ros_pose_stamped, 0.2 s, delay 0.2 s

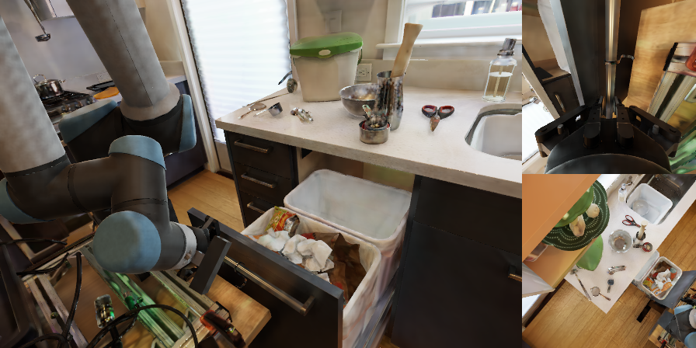R 58 -223 -71, 58 34 -74, -79 0 -62, 20. Camera -165 -643 369, 60 62 -51, 65 -74 -13
pose: {position: {x: 0.0578, y: -0.2226, z: -0.0710}, orientation: {x: -0.699, y: 0.618, z: -0.110, w: 0.343}}
gripper: {position: 0.0202}

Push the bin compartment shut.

pose: {position: {x: 0.0805, y: -0.2218, z: -0.0705}, orientation: {x: -0.698, y: 0.616, z: -0.116, w: 0.346}}
gripper: {position: 0.0201}
